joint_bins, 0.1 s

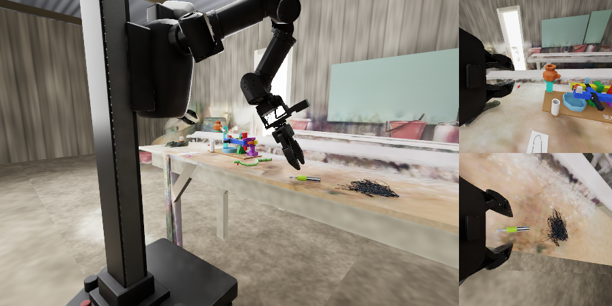R joints 52 -132 6 -138 139 -61 7, 238 -518 56, 15 -48 -86, -98 -20 -6, 74. L joints 108 97 72 -151 3 67 17, 450 284 194, 89 -5 -45, -45 3 -89, 28. Camera -577 -840 258, 76 62 -18, 63 -77 0

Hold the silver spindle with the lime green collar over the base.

133 125 126 128 133 127 125 204 128 128 128 128 128 128 128 79
